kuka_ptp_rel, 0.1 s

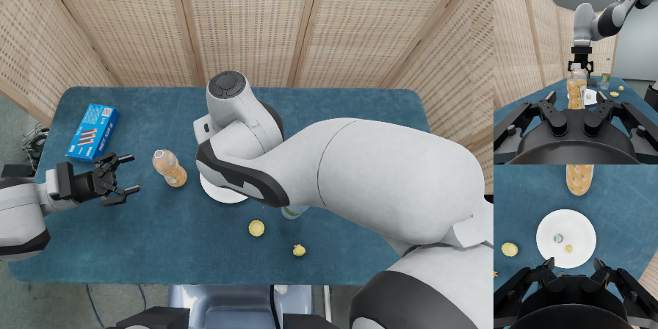R joints -1 27 29 -116 -21 139 -113, 545 18 117, 3 -1 -100, 95 32 3, 85. L joints 41 31 -3 -131 -74 89 117, 460 288 144, 38 -93 -4, -93 -38 1, 85. Camera 228 -27 844, 36 1 -93, 4 -100 1

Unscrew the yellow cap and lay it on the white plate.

R: PTP_REL {A1 0.15, A2 0.03, A3 -0.11, A4 -0.05, A5 -0.21, A6 0.12, A7 0.26}
R: GRIP(84.7)
L: GRIP(84.9)
